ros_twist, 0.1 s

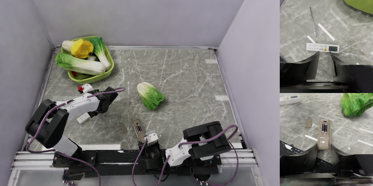R 91 -33 18, 87 37 -32, 39 -92 0, 49. L 249 248 63, 44 56 -71, 71 -69 -10, 38. Camera -191 19 969, 51 -3 -86, -1 -100 3

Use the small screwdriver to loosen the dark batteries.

right_twist: {linear: {x: 0.000, y: 0.000, z: 0.000}, angular: {x: 0.00, y: 0.00, z: 0.00}}
right_gripper: {position: 0.038}
left_twist: {linear: {x: 0.044, y: 0.119, z: -0.014}, angular: {x: 0.29, y: -0.37, z: 0.26}}
left_gripper: {position: 0.038}
